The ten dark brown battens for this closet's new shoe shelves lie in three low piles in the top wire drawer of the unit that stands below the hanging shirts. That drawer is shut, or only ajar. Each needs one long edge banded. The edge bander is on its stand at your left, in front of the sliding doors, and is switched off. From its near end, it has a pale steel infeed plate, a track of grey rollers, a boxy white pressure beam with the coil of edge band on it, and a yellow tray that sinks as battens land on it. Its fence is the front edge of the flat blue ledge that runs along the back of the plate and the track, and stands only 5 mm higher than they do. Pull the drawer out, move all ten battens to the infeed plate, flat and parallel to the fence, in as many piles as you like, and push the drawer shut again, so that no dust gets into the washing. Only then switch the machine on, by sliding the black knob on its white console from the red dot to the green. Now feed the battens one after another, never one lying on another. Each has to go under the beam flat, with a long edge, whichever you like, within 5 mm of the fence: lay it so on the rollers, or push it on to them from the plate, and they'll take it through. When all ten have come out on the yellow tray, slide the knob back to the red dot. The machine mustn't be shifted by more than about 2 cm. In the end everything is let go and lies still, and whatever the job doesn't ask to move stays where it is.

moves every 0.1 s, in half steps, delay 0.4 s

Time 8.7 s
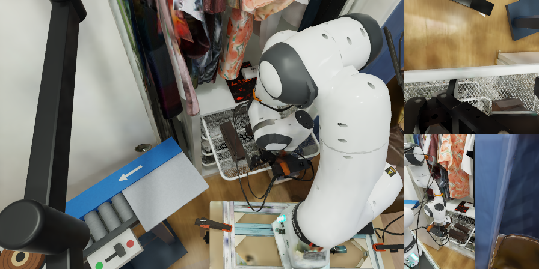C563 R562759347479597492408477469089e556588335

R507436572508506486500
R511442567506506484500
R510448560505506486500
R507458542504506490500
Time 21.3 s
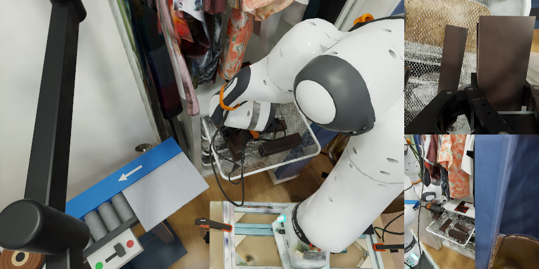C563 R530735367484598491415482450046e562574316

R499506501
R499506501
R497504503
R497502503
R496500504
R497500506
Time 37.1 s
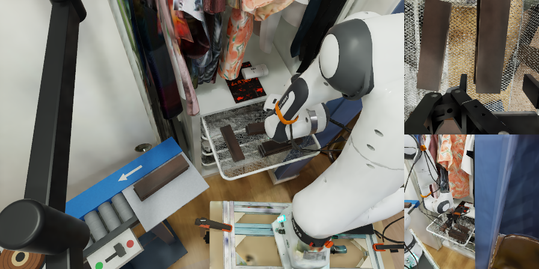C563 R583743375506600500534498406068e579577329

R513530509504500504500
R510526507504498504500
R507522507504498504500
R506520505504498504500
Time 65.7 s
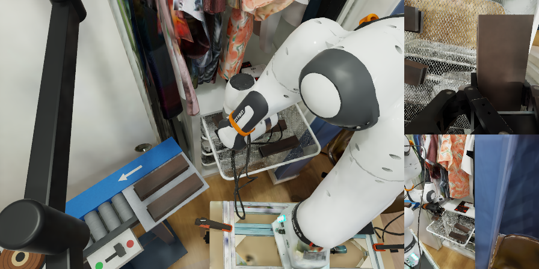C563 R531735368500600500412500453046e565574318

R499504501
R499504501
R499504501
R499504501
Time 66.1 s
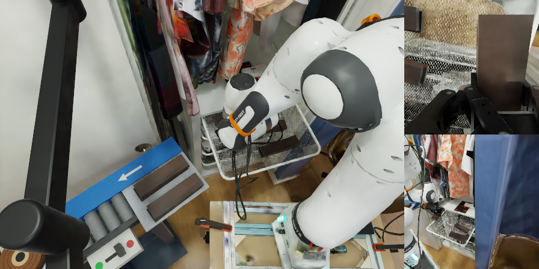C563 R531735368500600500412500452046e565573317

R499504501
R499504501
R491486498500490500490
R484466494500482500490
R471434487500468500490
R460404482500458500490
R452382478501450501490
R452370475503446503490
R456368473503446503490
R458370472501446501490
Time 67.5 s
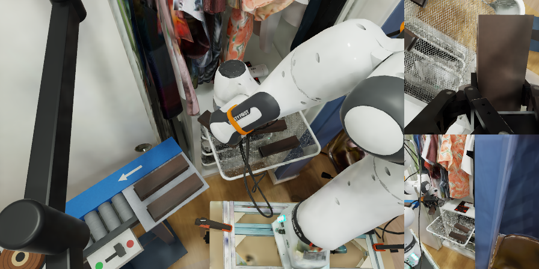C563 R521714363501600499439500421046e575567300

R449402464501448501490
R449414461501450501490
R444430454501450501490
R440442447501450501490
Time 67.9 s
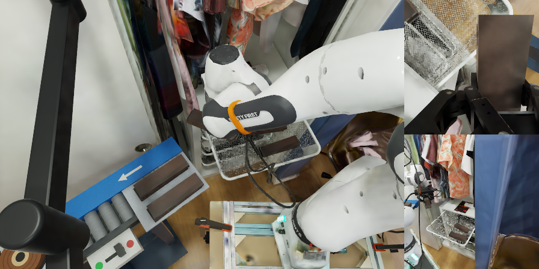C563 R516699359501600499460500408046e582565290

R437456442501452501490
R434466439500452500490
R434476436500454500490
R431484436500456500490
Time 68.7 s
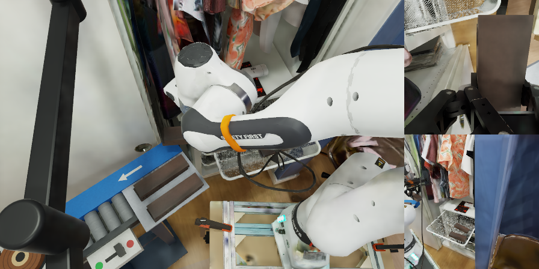C563 R499684342500600500512500401046e588565282

R424498438499458499490
R422498437499458499490
R428506445497462500490
R436516452497466500490
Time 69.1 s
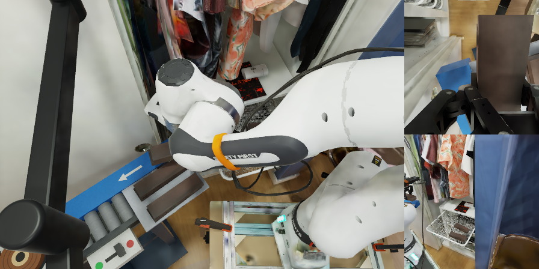C563 R489683330500600501536501407046e586565282

R451530468499476501490
R460544482499486501490
R469562496500492503490
R473574503
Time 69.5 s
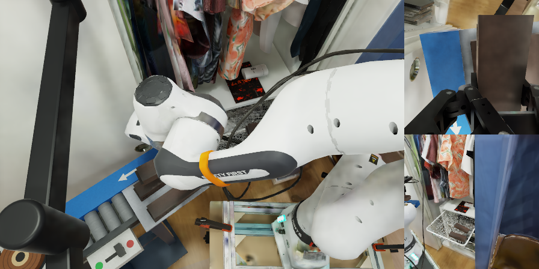C563 R480683320501600501555500416046e582565284

R478558507
R483538509
R486516509504500504490
R486502509506500505490
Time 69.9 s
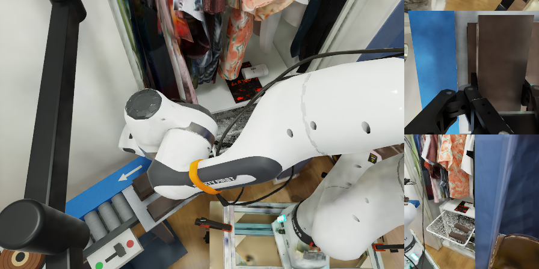C563 R478689317502600499560498420046e577565286

R488500510506500505490
R488500510506500505490
R490502507504500504522
R495504506503502503522
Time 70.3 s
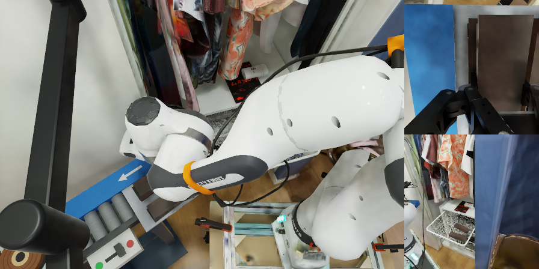C563 R477695317502600498560497420046e572566289

R499504501501502501522
R501504501500502500515
R504504498499502499506
R504504498
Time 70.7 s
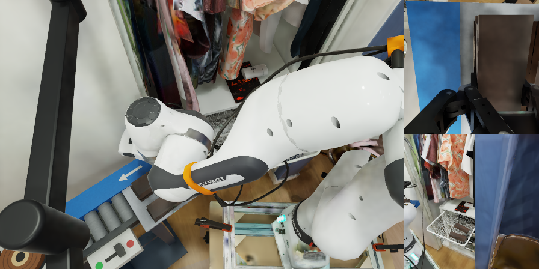C563 R475695318500600500561500421053e572566289

R501504499
hold
hold
hold
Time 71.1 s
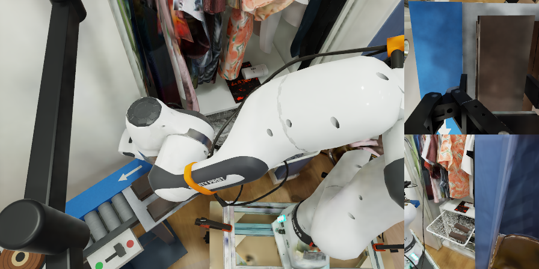C563 R475695318500600500561500421068e572566289

hold
hold
hold
hold
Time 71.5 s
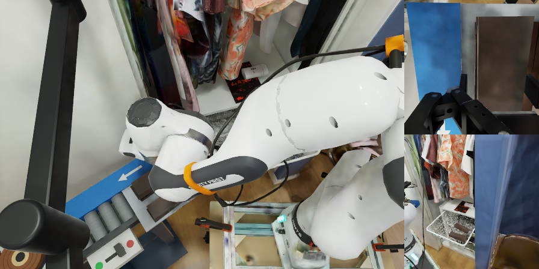C563 R476696318500600500561500420068e572566289

R499478499
R499460499
R499442499
R503426497
R507398495
R511374494
R511396494
R512430492
R512466492
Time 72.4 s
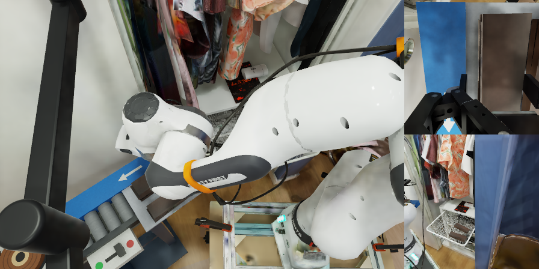C563 R474690319499600501560501420068e574565288

R512488492496496496500
R511494491496496496500
R510494493496496496500
R505494494
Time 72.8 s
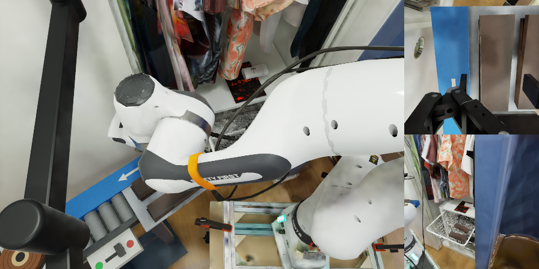C563 R474676319498600502559503419068e581565284

R503492497
R501492499
R500494500
hold
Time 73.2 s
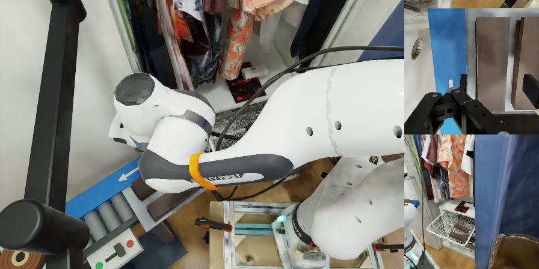C563 R475676318500600501560500420068e581565283

hold
hold
hold
hold
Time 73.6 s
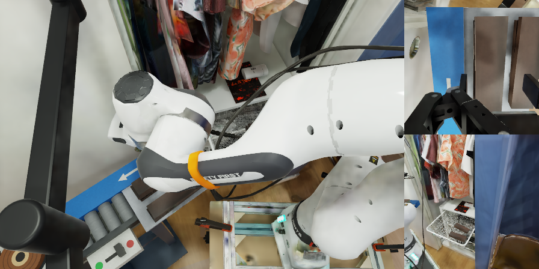C563 R475676318500600500560500420068e581565283

hold
R518502516
R534504534500502500500
R553506554
R566508567501504501500
R574508571503504500500
R575508572503506500500
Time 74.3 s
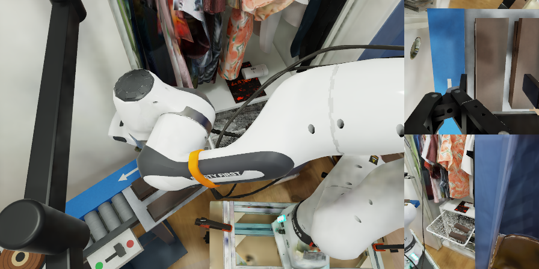C563 R476675319500600500560500420068e582565283

R577508570
R575510569
R575512572506504500500
R575512572506504500500
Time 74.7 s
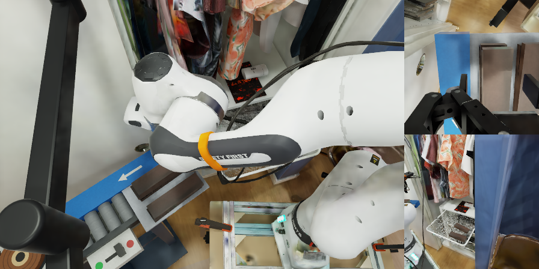C563 R484676329501600499558499419068e585565283

R574514573507504498500
R577520570507502498500
R576526568507502498500
R576532565508502500500
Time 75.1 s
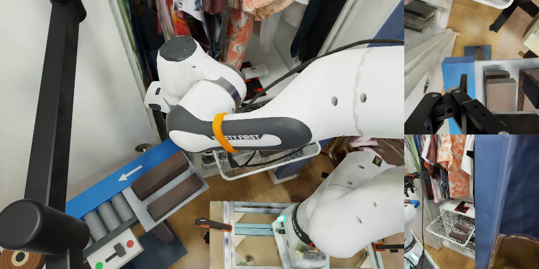C563 R495676340500600498556498417068e589565282

R576542559508502500500
R576550553508504500500
R574554549507502501500
R574560541507502501500
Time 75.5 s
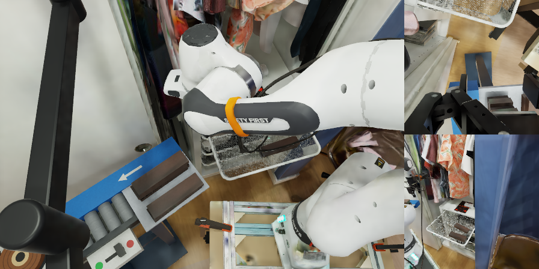C563 R504678349502600497554497416068e590565282

R572566537510502501500
R571570532508502500500
R571574530508502500500
R571576530508502500500
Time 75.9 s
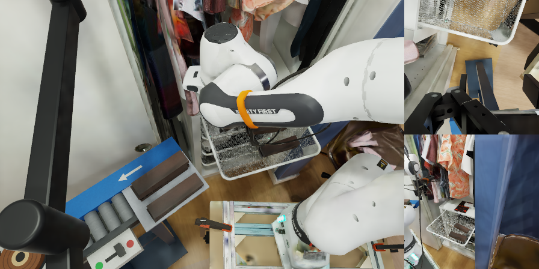C563 R517685356502600497552496415068e591565282

R568578530508502500500
R569578528506502500500
R569578528506502500500
R568578530506502500500
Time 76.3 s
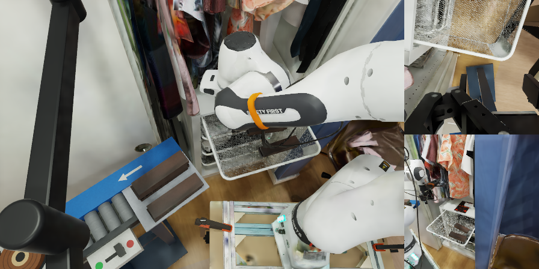C563 R527694360502600498550497413068e591565284

R571578530507502498500
R569580528507502498500
R568578527
R569578525504500498500
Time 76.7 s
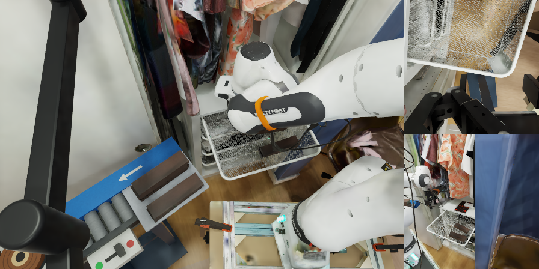C563 R537704363502600499547498412068e589565288

R569580525504500498500
R569578525504502498500
R569580525
R569580525
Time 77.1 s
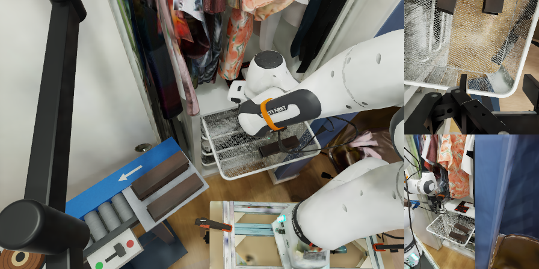C563 R546712366502600499545498411068e586565294

R568580524504500498500
R568580524504502498500
R568580524
R566578528504502498500
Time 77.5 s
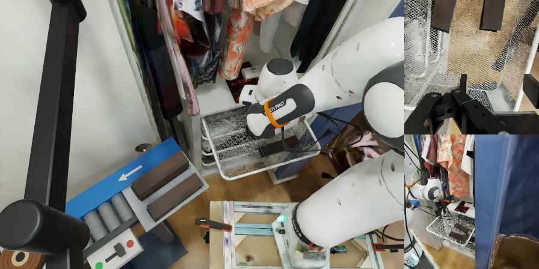C563 R557722369503600499544498410068e582567303

R565580530503504500500
R561584529
R556586527504504501500
R553590525
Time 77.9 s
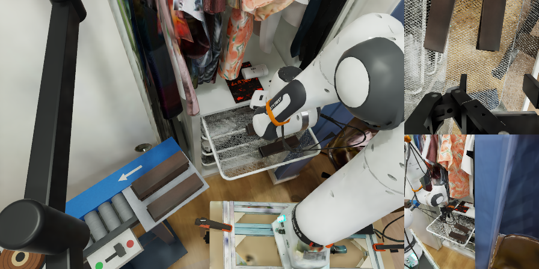C563 R569733372504600500542498409068e577571316

R550592519503504503500
R546592518502504504500
R526570516
R519566515503502506500
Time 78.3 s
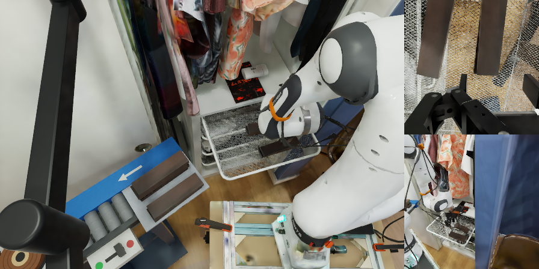C563 R578742375504600500540498408068e577576327

R512560514503500506500
R510556512505500507500
R509546511505500507500
R505542510505500507500
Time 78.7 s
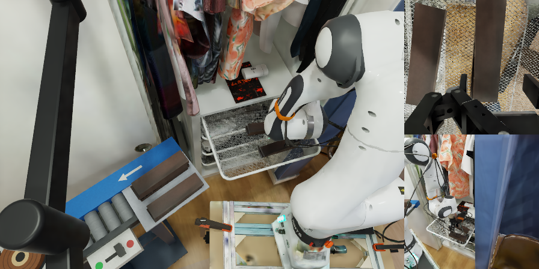C563 R588753376504600499536497407068e582585340

R502536510504500504500
R498532509504498504500
R495530509504498504500
R496528507506498505500
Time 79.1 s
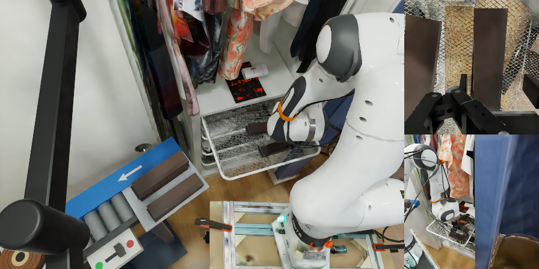C563 R591758377503600498535497406068e585590345

R498528509506498505500
R497528506506498505500
R493524507506498505500
R488518508506498505500
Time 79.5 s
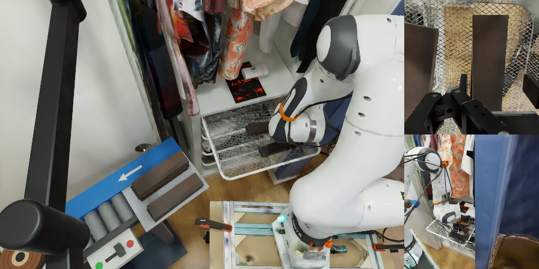C563 R593762377502600498534497406068e587593348

R483514506506498505500
R483510506506498505500
R482508505504498504500
R483508506504498504500
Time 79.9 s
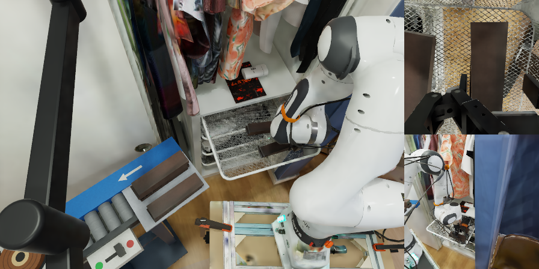C563 R595764377502600498534497406068e589595350

R486506503
R490506502
R496504502
hold
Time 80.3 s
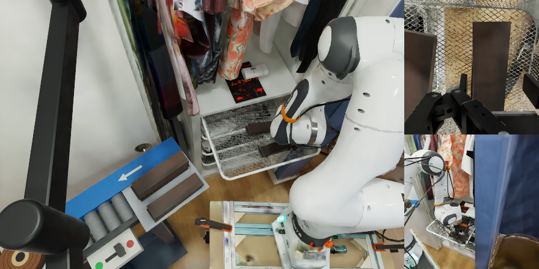C563 R594765378502600499534498406068e589596350

hold
hold
hold
hold
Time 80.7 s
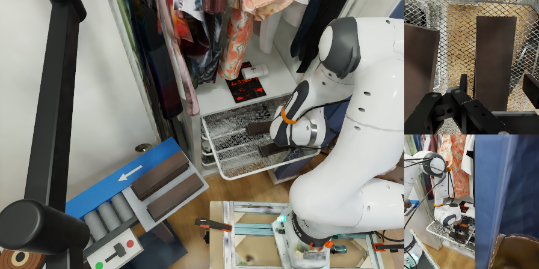C563 R593766378500600500536500407068e590597351

hold
hold
R500514497
R500528497
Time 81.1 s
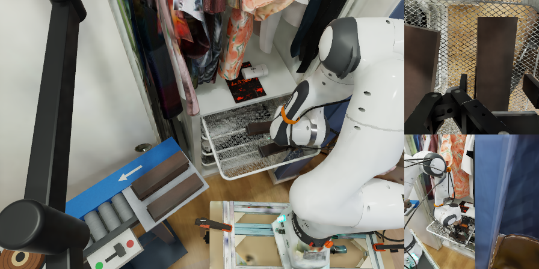C563 R593766378500600500535500406068e590597351

R501544499
R501556501
R501562501
R503562503
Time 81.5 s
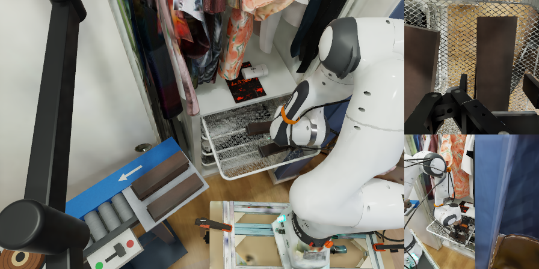C563 R593767378500600500534500406068e590599352

R503546503
R503530506
R503516506
R503506506
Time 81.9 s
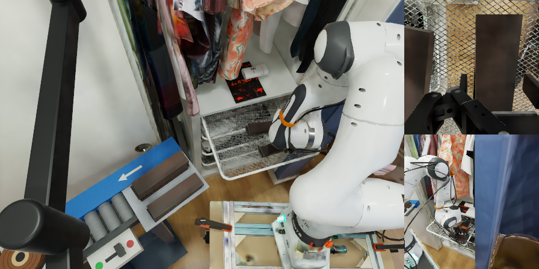C563 R593774377500600500534500406068e591604356

R503502506
R503500503
R504500501500498500460
R503500500500498500460
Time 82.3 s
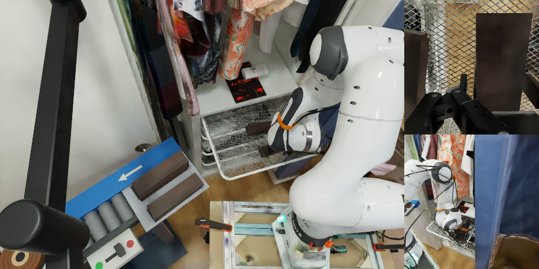C563 R593777378500600500534500406068e591608358

R503502500500498500460
R504502498500500500460
R504502498500500500460
R504502498500500500460
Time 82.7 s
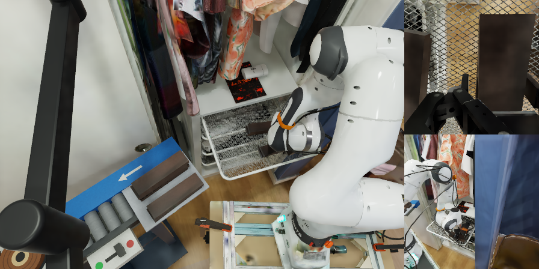C563 R593777378500600500535500406060e591609358

R504502498500500500460
R504502498
R504502498
hold
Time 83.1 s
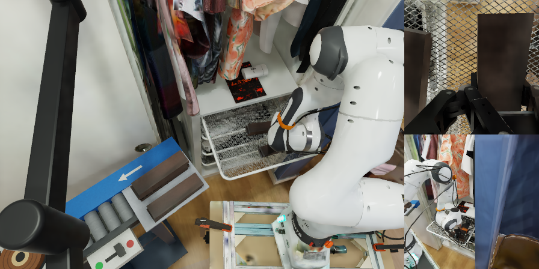C563 R593777378500600500535500406046e591609358

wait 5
R501486499
R500470497
R497446497
R494420497
R488392495
R487370491
R482358484496500499490
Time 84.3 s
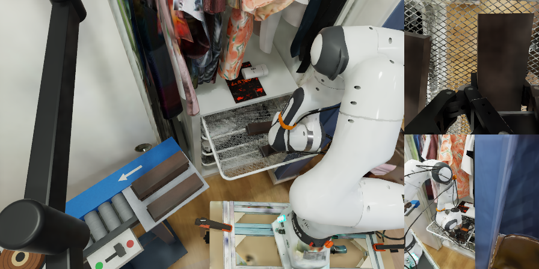C563 R594777378500600500535500406046e591607357

R481352477494500497490
R472342463488498489490
R465334452484496482490
R464366456487498485490
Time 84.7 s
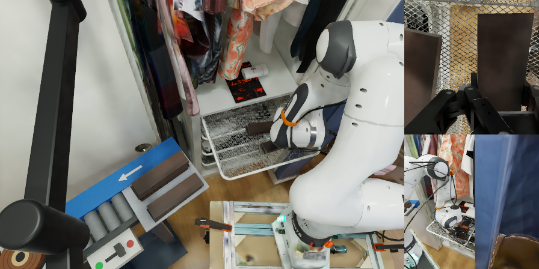C563 R594768380500600502535501406046e591600353

R454378455488498486490
R460392449488498486490
R476420456490500491490
R480442465494502495490
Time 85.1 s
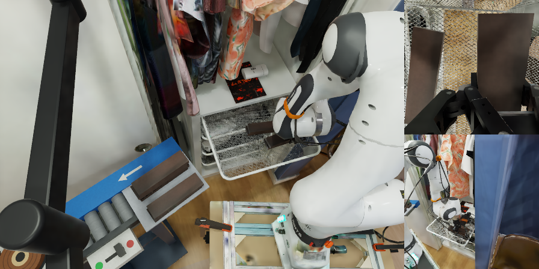C563 R594751378506600497536495407046e585585339

R485462472
R488474475
R488480478
R485480481
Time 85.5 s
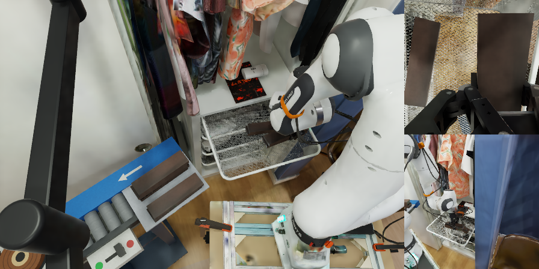C563 R590739375514599493537488408046e579576326

R484480485
R487482491
R493486496
R499494499
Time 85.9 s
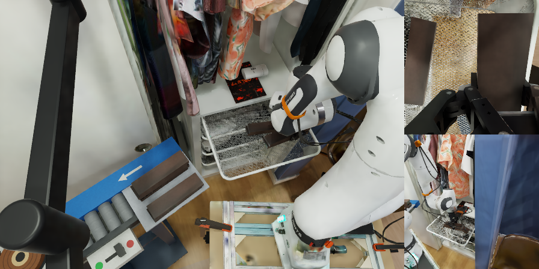C563 R590738373514599491537487408046e579574323

hold
R503504503
R503506503
R503506503
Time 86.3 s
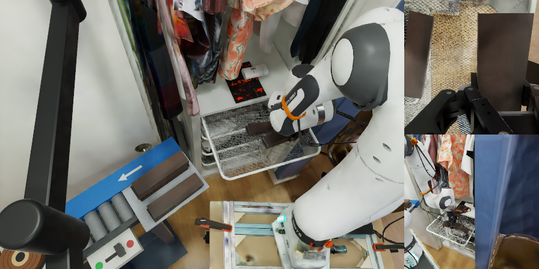C563 R588735372514599491536486408046e580572320

R503506503
R503506503
R503506503
R502504504
R502504504
R500502506
R502502507
R500500508
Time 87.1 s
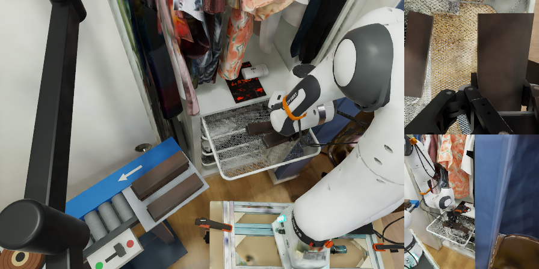C563 R588735371514599491536486408046e580572319

R500500506
R499500504
hold
hold
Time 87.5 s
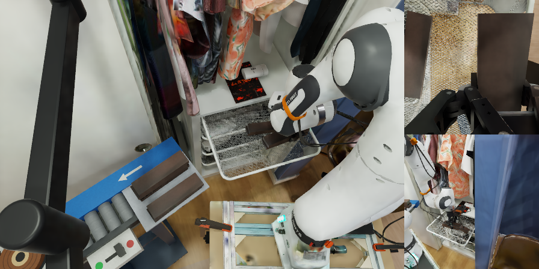C563 R588735371514599491536486408046e580572320

hold
R480486495500498503490
R459472492
R437456486502496504490
R421440479
R414430472502498504490
R411424464502498504490
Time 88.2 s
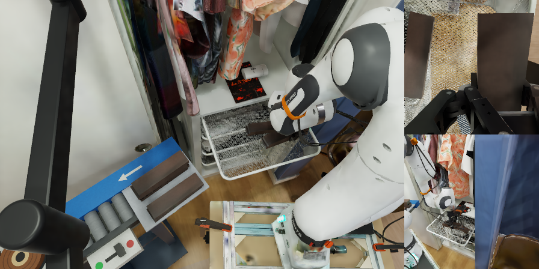C563 R587735372514599491537487408046e580572319

R413424461502498504490
R416426458500498503490
R419428458499498504490
R418428457
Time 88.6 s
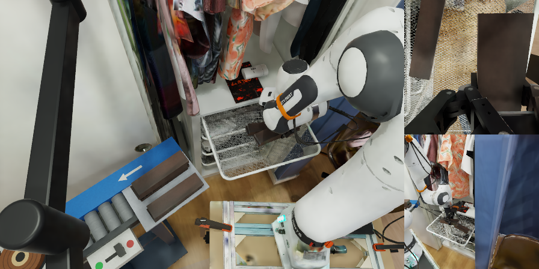C563 R576728372513599493540488409046e580569312

R416430458500500506490
R416432458
R418432460500500506490
R418432460
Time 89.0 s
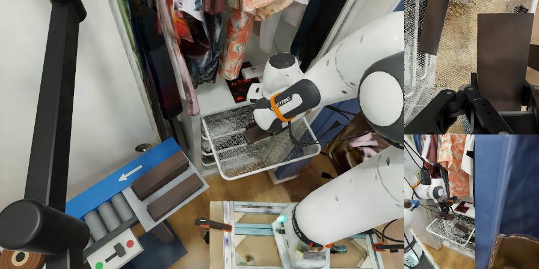C563 R564719370512599494543489410046e583566302

R418432462499500504490
R417430467499498504490
R415432468
R417432469497500503490
